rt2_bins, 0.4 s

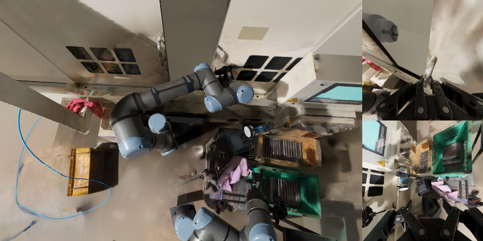R 360 -157 416, 40 40 -82, -29 -80 -53, 88. L 371 410 383, -9 69 -72, 99 12 0, 20. Camera 57 -24 1258, 8 27 -96, 96 -28 0

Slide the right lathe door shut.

0 128 128 128 128 128 128 0 124 129 128 128 128 128 196
